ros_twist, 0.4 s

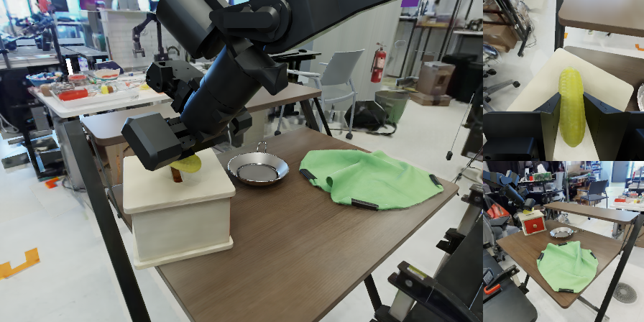R 572 267 143, 61 21 -76, 27 -96 -5, 22. Camera 213 429 335, 69 -55 -46, -61 -79 3

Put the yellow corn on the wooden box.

twist: {linear: {x: 0.002, y: -0.001, z: -0.018}, angular: {x: 0.00, y: 0.00, z: 0.00}}
gripper: {position: 0.015}
